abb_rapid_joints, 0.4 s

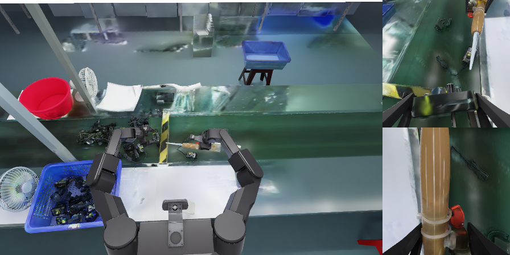R joints -63 29 56 -64 -56 58 70, 548 -145 179, 17 32 -93, 99 -9 14, 53. L joints 64 -29 -48 50 38 -70 -19, 590 139 228, 24 -81 -54, -97 -16 -19, 74. Camera -98 -38 1333, 56 -4 -83, -4 -100 2
T_ROB_R: MoveAbsJ [-63.4,28.7,55.6,-64.4,-55.7,58.4,70.4], vmax, fine, tool0;
T_ROB_R: g_MoveTo 52.6;
T_ROB_L: MoveAbsJ [64.1,-29.3,-48.1,50.0,37.6,-69.7,-18.9], vmax, fine, tool0;
T_ROB_L: g_MoveTo 74.3;

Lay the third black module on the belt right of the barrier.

T_ROB_R: MoveAbsJ [-51.0,42.9,53.9,-85.7,-60.1,43.8,71.6], vmax, fine, tool0;
T_ROB_R: g_MoveTo 11.1;
T_ROB_L: MoveAbsJ [64.3,-20.9,-50.2,54.2,48.3,-54.9,-35.5], vmax, fine, tool0;
T_ROB_L: g_MoveTo 33.3;
